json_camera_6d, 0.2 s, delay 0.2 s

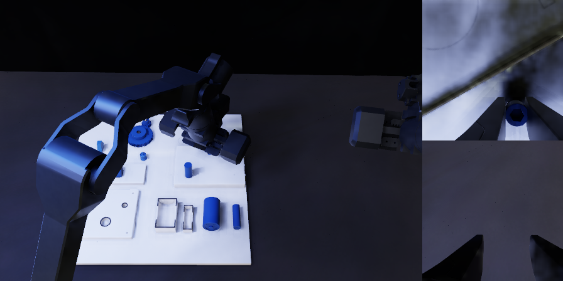R 316 -13 660, 13 -6 99, 98 13 -12, 27. L -4 18 867, 15 44 89, 87 36 -32, 9. Camera 705, 0 -65 -76
{"right": {"position": [0.316, -0.013, 0.660], "rotation": [0.126, -0.989, -0.074, 0.983, 0.135, -0.124], "gripper": 0.027}, "left": {"position": [-0.004, 0.018, 0.867], "rotation": [0.463, -0.824, 0.326, 0.874, 0.362, -0.325], "gripper": 0.009}}

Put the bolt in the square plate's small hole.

{"right": {"position": [0.316, -0.013, 0.660], "rotation": [0.126, -0.989, -0.074, 0.983, 0.135, -0.124], "gripper": 0.028}, "left": {"position": [-0.005, 0.004, 0.849], "rotation": [0.463, -0.824, 0.327, 0.873, 0.361, -0.328], "gripper": 0.002}}
